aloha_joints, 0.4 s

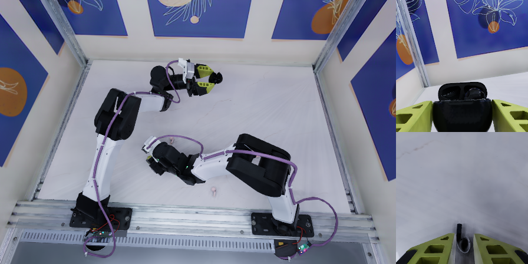R joints 68 115 58 22 11 8, 221 156 42, 47 67 -57, 82 -57 0, 17. L joints -23 141 94 72 65 -12, 466 -58 202, 1 -99 17, -99 -4 -16, 50. Camera -132 -38 836, 50 3 -86, 4 -100 -1
[-0.395, 2.464, 1.640, 1.263, 1.128, -0.215, 0.53, 1.191, 2.009, 1.005, 0.386, 0.194, 0.133, 0.18]

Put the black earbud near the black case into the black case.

[-0.398, 2.468, 1.637, 1.261, 1.126, -0.223, 0.47, 1.193, 2.010, 1.005, 0.379, 0.197, 0.132, 0.18]
